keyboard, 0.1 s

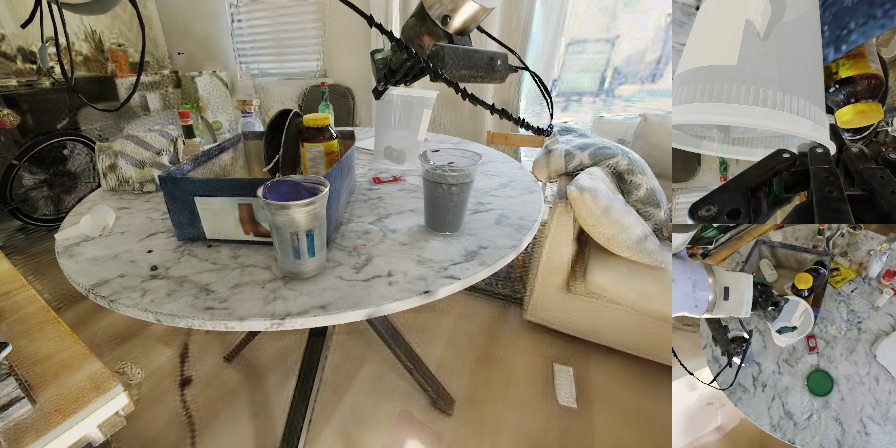R 74 81 655, -46 65 61, -85 -13 -51, 7. Camera 286, -3 46 89, 100 6 0

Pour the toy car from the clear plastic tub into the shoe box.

> a5 r16 s7 k1 e1 j1 x7
